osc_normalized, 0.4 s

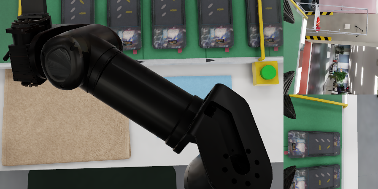R 575 -16 139, 44 0 -90, 0 -100 0, 94. L 497 362 165, 100 9 -4, 9 -99 8, 94. Camera 341 -201 840, 12 2 -99, -2 -100 -3

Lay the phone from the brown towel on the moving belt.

done
